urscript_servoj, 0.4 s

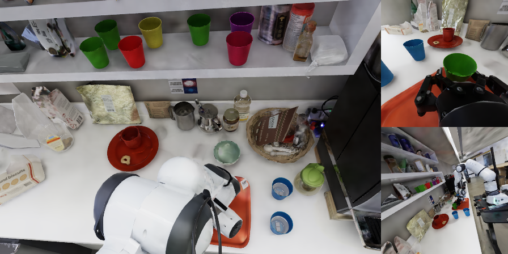R joints -15 37 -9 -134 107 113 12, 520 -19 48, 61 67 -41, 74 -68 -1, 82. Camera 138 -199 1029, 56 12 -82, 7 -99 -11
servoj([-0.2591, 0.6499, -0.1503, -2.3314, 1.8589, 1.9705, 0.2159])
rq_move(17)

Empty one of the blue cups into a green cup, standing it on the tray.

servoj([-0.2602, 0.6421, -0.1530, -2.3303, 1.8532, 1.9678, 0.2145])
